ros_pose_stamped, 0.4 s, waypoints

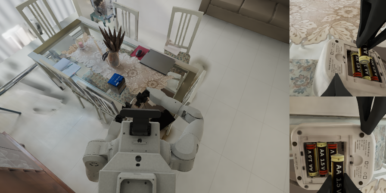R 554 44 89, -2 41 -91, 46 82 35, 14. L 516 113 79, 84 -43 -34, -46 -89 0, 0. Camera -101 -11 1387, 48 0 -88, 3 -100 2
right_pose: {position: {x: 0.5536, y: 0.0444, z: 0.0890}, orientation: {x: -0.229, y: -0.951, z: -0.199, w: 0.057}}
right_gripper: {position: 0.0139}
left_pose: {position: {x: 0.5165, y: 0.1126, z: 0.0793}, orientation: {x: 0.796, y: -0.192, z: 0.558, w: 0.134}}
left_gripper: {position: 0.0000}

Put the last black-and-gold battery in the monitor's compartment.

right_pose: {position: {x: 0.5583, y: 0.0471, z: 0.0891}, orientation: {x: -0.224, y: -0.952, z: -0.202, w: 0.048}}
right_gripper: {position: 0.0076}
left_pose: {position: {x: 0.5140, y: 0.1136, z: 0.0703}, orientation: {x: 0.804, y: -0.194, z: 0.545, w: 0.134}}
